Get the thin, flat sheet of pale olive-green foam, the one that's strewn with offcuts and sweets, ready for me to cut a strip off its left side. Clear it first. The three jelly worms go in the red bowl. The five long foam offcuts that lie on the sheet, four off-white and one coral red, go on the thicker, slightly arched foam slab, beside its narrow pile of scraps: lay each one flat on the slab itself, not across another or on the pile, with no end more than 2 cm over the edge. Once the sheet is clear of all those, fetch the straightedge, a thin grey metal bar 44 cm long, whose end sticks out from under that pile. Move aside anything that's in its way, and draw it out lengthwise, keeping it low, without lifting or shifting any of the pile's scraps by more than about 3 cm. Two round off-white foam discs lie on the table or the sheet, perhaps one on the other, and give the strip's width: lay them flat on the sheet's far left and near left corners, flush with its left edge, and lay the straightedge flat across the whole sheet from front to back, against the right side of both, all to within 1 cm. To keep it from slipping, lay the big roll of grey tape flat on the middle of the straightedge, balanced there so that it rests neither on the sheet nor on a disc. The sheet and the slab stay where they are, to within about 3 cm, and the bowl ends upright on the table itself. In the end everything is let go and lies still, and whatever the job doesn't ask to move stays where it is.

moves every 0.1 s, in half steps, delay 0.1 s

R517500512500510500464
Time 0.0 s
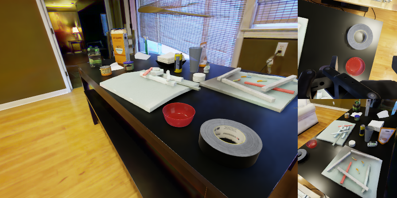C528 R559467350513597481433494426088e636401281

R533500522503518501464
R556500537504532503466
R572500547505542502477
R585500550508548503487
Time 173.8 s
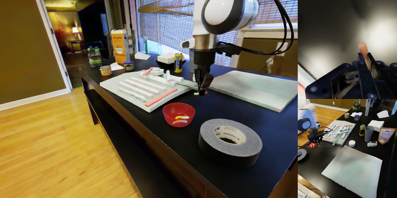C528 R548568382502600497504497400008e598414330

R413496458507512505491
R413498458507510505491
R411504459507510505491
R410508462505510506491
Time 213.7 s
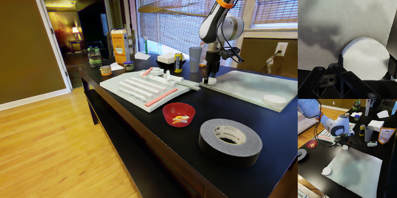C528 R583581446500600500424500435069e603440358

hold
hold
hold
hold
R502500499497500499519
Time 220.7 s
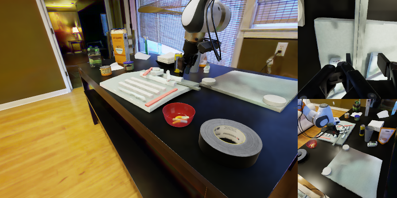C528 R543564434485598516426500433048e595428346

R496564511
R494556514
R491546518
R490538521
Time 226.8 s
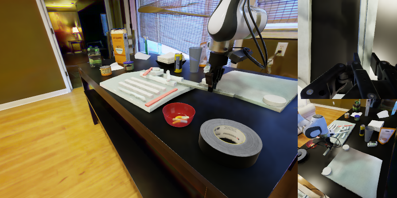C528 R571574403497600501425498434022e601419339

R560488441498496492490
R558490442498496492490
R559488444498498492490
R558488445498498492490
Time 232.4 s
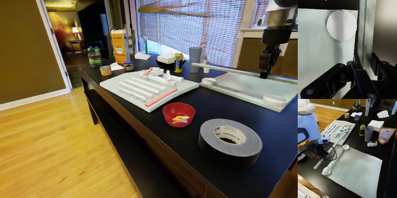C528 R613553386504600497420501440022e624402312

R579506557499506503490
R576530554499504503490
R571548554499504503490
R569560553499504503490
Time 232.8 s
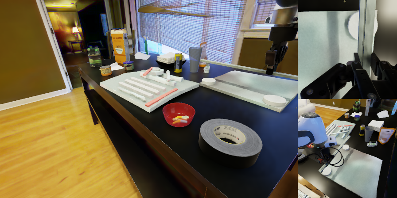C528 R623554393502600498417501444022e624403316

R557578548
R545584538
R532584529
R522576522503498501490
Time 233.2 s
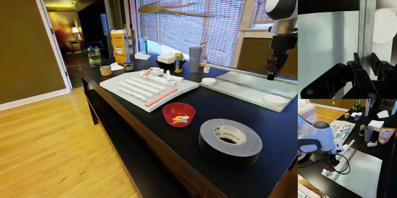C528 R631563398501600497415499447022e621408328

R517554521
R515542517
R513534513505496502490
R510530511505496502490
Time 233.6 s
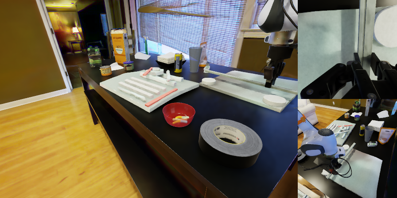C528 R632571400502600496415499448022e619413337

R511526508505496502490
R510526506
R511524508
R512524507
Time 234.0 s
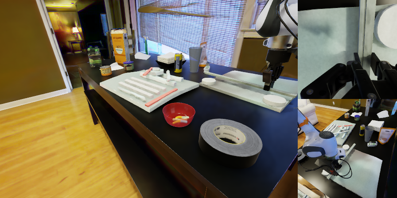C528 R632575400501600497415499448022e618415340

R512522507
R512516505
R512510505
R512506505
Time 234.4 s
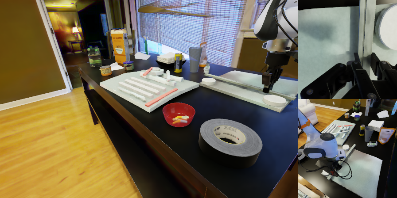C528 R632578400501600497415499448022e619417342

R510504506
R512502505
R511502504
R507502501
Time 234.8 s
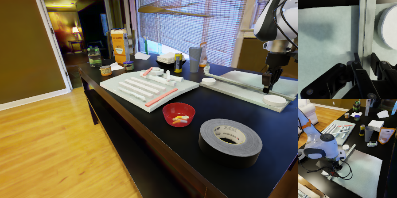C528 R633578401501600498415500447022e619417343

hold
hold
hold
hold
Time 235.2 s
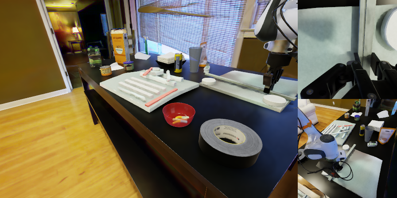C528 R633578401501600498416500446022e619418343

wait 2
R496500496497500499490
R492502493496498497490
R488504490
R488506488494498496490
R489506487494498496490
R492504488494500496490
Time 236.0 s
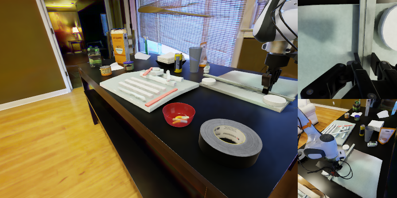C528 R631579401501600498417500445022e618418343

R495502489494500496490
R495502489494502496490
R497500490496502496490
R497500490496502496490
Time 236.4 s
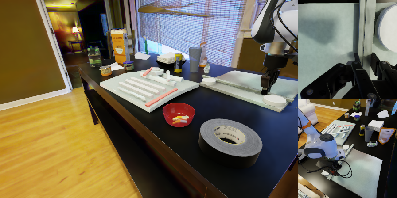C528 R630580400502600497418500443022e617418344

R500498491496502496490
R501498493496504496490
R503498492496504496490
R503498492496504497490
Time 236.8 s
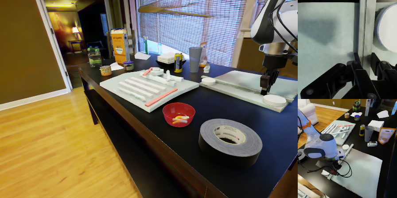C528 R630580400502600497418500443022e616418344

R500498491495504498490
R500498491
R499498494
R499498494
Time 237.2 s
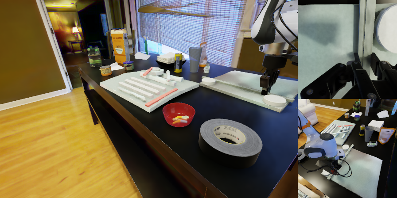C528 R630580399504600496417501444022e616418344

R500498496
hold
hold
hold
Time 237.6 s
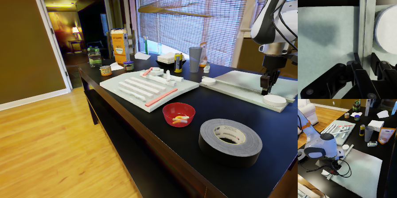C528 R630580399504600495417500444022e616418344

hold
hold
R500498500501500502516
R500498500501500502516
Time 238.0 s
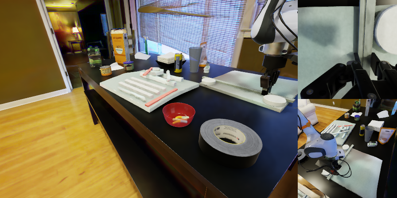C528 R630580399504600494417500444022e616418344

R500498500501500502516
R499498503503500501509
R497498504
R496498502
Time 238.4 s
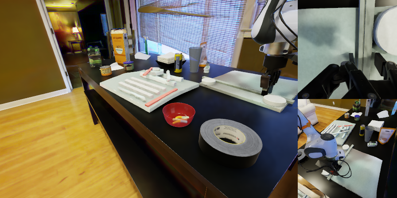C528 R630580399503600494417500445038e616418344

R496498502
hold
hold
hold
hold
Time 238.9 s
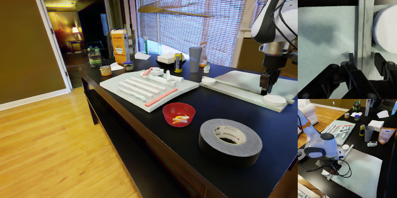C528 R630580399503600494417499445038e616418343

R502480499
R501460502
R496418497
R490384489499502498500
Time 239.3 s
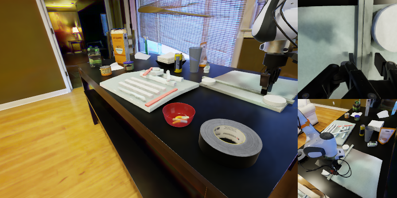C528 R630577399503600496417500444038e617416341

R464366469497508499540
R439362450496516502540
R423392433497520504540
R419422426499522503532
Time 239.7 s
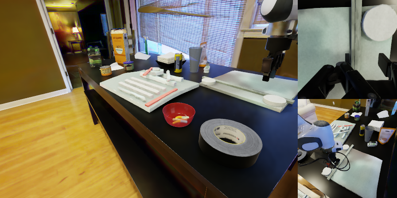C528 R626560398504600496416501446055e620407326

R425446425498522501523
R428468426497522499513
R425480430497524499500
R424486433497524499500
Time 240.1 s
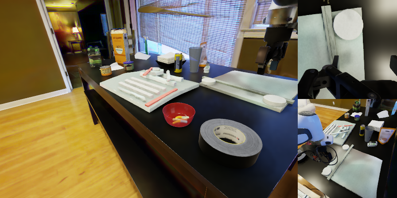C528 R614553388502600497411500455083e625402313

R422490436497524499500
R422492438499524498500
R422492441499524498500
R422494442502524499500
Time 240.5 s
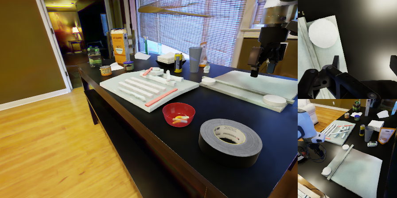C528 R604552380501600496407499463083e626401307

R421494443502524499500
R422494445502524499500
R420494446504524500500
R417496445504526500500
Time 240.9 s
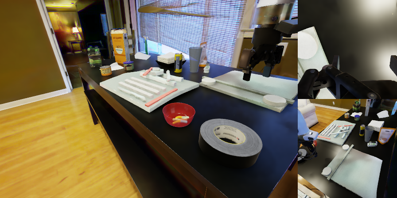C528 R591552369501600496404500474083e626400303

R416496443503526501500
R416496443503526501500
R414496444501526502500
R414496444501526502500
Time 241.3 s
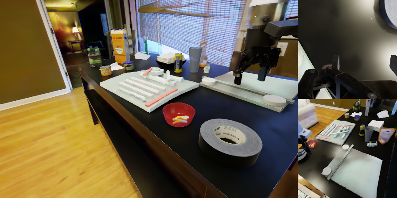C528 R579551361501600497401501484083e624400300

R414498442501526502500
R413498441503526501500
R413500441503526501500
R412500439501526502500
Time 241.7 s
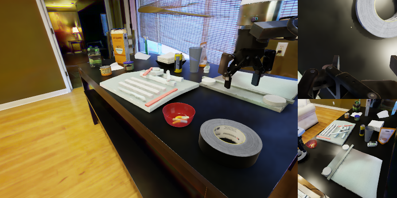C528 R567551352501600498400501494083e622400298

R412502439500526500500
R411504441500526500500
R407510443500526500500
R407514448498524501500
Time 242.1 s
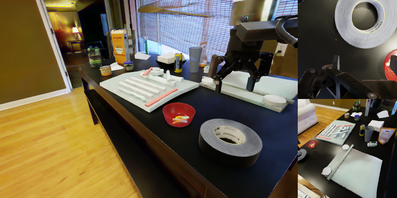C528 R557550343500600500400500505083e620400296

R425516461497520499500
R432522467496518500500
R437524471496516500500
R443524475497514499500
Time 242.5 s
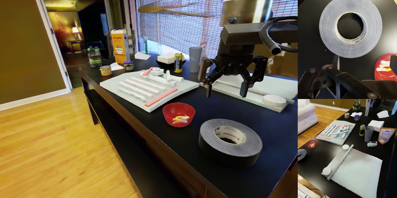C528 R548551337500600501401499512083e616400297

R448528476497512499500
R454532480497510499500
R461532484497508499500
R464532486496508497500
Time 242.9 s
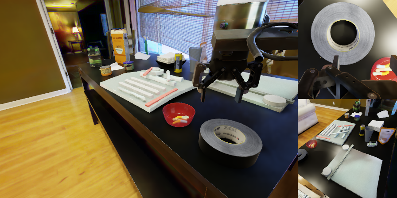C528 R544553334499600501401499517083e612401299

R464530486496506497500
R465528488499506498500
R464528486499506498500
R469526486499506498500
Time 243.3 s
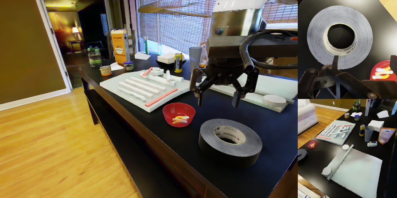C528 R542555333499600501402499519083e609401301

R472522489
R476518492
R477516494
R478514495
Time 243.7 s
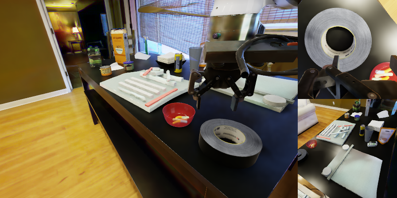C528 R541557332499600501402499520083e607402303

R480512496
R488510499
R495506503
R500502504
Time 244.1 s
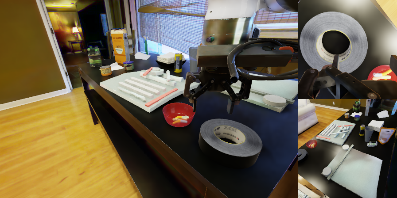C528 R538558331500600500402500521083e605403304

R504498503
R503496501
R504496498
R504496498
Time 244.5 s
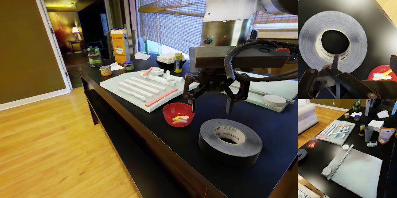C528 R538559332500600500402500521083e604403305

R504496498
R504496500
R504496500
R504496500
R504496500
R504496500
R504496500
R504498500
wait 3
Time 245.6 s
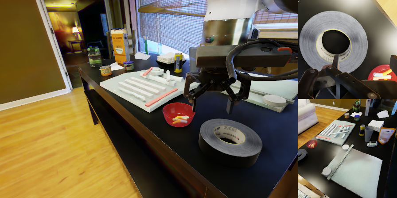C528 R539559332500600500402500521083e604403305

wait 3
R496520500
R492540502
R489568501
R488586499
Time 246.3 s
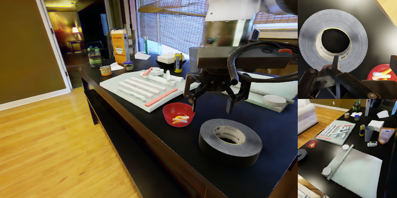C528 R539560332499600501402499520083e603404306

R487580495
R485578496
R482570500
R483564502
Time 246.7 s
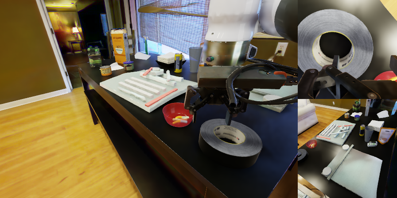C528 R539568332499600501402499520083e596408311

R485552501
R487548500
R487542502
R487540502
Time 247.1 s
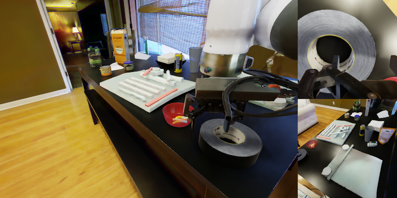C528 R539574331499600500402499520083e590411314

R487540502
R490540503
R490540503
R490538503
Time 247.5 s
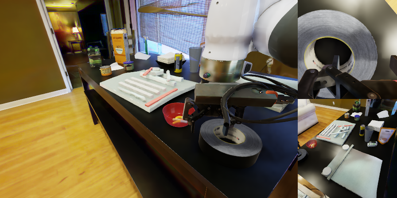C528 R539577331499600500402499520083e587413315

R490532503
R490526503
R490522503
R490520503
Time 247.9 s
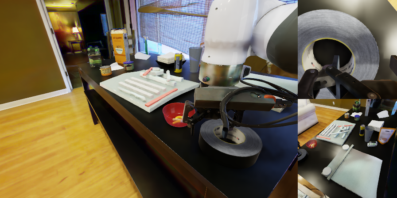C528 R539579331499600500402499520083e585414316

R492518502
R494514501
R497508499
hold
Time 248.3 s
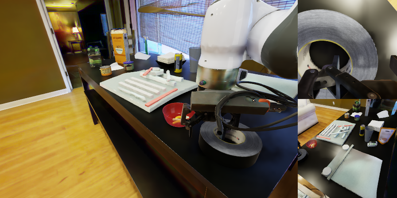C528 R538581332500600500402500521083e583416317

hold
R502496499
R502496499
R502496499
R502496499
R502496499
R502496499
R502496499
R502496499
R503496501
R503496501
R503496501
R502496499
R502496499
R502496499
R504498498
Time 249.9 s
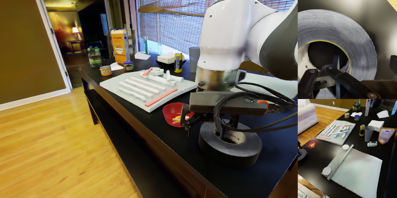C528 R537581332500600500402500521083e582416317

hold
hold
hold
hold
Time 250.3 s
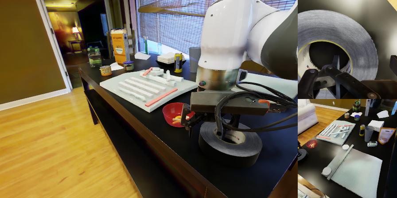C528 R538581332500600500402500521083e583416317

R503500501500500500460
R506500499500500500460
R506500499500500500460
R504500500500500500460
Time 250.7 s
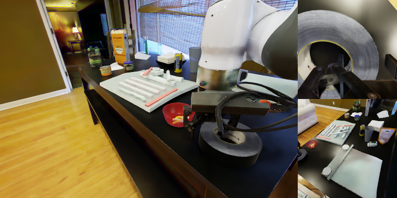C528 R538581331500600500402500521065e583416317

R503500501500500500460
R500500500500500500460
R500500500500500500460
R500500500500498500462
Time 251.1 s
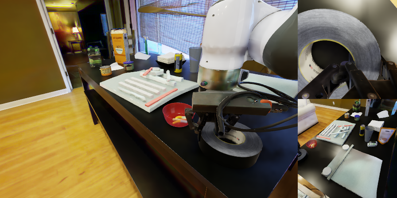C528 R539581331500600500402500521038e583416317

R500500500500498500462
R500480500500498500462
R500460500
R508422516500502500490
R518386531500506500490
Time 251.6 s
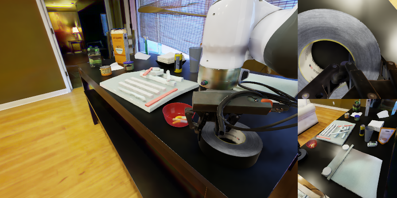C528 R538580331500600500402500521038e585415316

R536386556500510500490
R551400571502510499490
R560422575501510497490
R561448575498512496490
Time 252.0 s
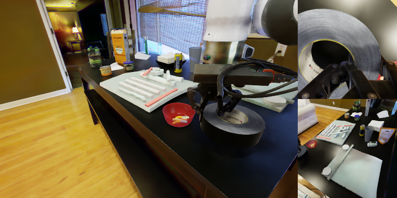C528 R542567339499600500404499527038e597407313

R559466574497514499490
R553474576497514499490
R553482581497514499490
R552484583499514498490
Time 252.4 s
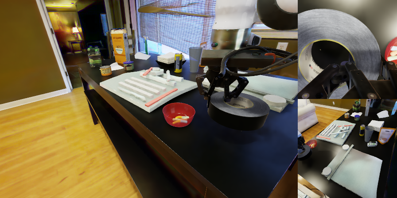C528 R551563350499600500407499536038e604405313

R551486584499514498490
R548486588497514499490
R545486591497514499490
R543486592497514499490
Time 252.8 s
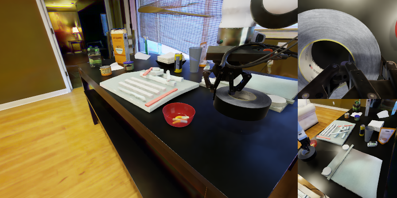C528 R560563362500600501410499544038e607405315

R544490594497514499490
R543492592496514500490
R542496593495514498490
R542500595495514498490
